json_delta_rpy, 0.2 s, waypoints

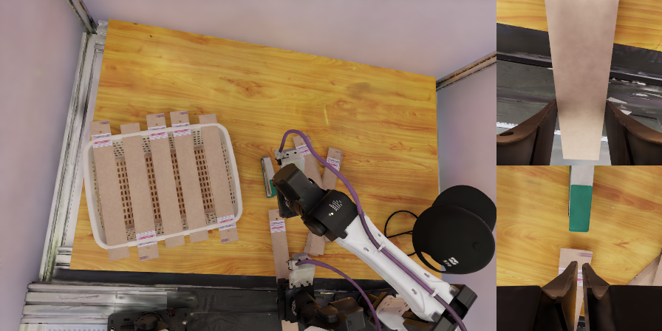R 303 -37 90, 25 7 -97, 21 -98 -2, 4. L 44 -52 51, 17 5 -98, 6 -100 -4, 43. Camera 302 198 827, 13 -19 -97, -2 -98 19

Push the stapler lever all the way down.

{"right": {"position": {"x": 0.0, "y": 0.0, "z": -0.3}}, "left": {"position": {"x": 3.0, "y": 3.1, "z": -17.4}, "rotation": {"roll": 2.8, "pitch": -1.8, "yaw": 0.0}, "grip": 0.01}}
